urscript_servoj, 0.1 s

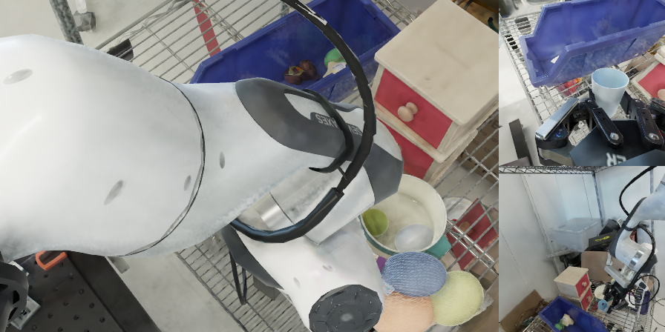R joints -13 34 4 -118 87 139 29, 625 12 102, 43 62 -66, 87 -48 12, 43. Camera 328 -250 885, 27 36 -89, 79 -61 0
servoj([-0.2290, 0.5936, 0.0630, -2.0676, 1.5132, 2.4209, 0.5147])
rq_move(131)

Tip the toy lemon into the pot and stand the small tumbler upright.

servoj([-0.3934, 0.7118, 0.1485, -2.1449, 1.9127, 2.1727, 0.2243])
rq_move(172)
